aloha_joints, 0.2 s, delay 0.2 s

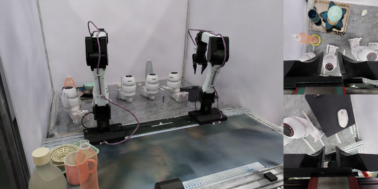R joints -18 69 72 -69 2 7, 220 -378 214, 37 -16 -91, -42 -91 -1, 39. L joints -12 83 86 -52 -18 -13, 362 271 259, 67 16 -72, 16 -98 -7, 53. Camera -951 423 584, 88 -30 -37, -32 -95 0
[-0.217, 1.451, 1.499, -0.901, -0.316, -0.229, 0.61, -0.309, 1.206, 1.257, -1.210, 0.042, 0.114, 0.45]

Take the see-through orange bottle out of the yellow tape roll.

[0.193, 1.425, 1.486, -0.841, -0.070, -0.048, 0.67, -0.309, 1.206, 1.257, -1.210, 0.042, 0.114, 0.46]
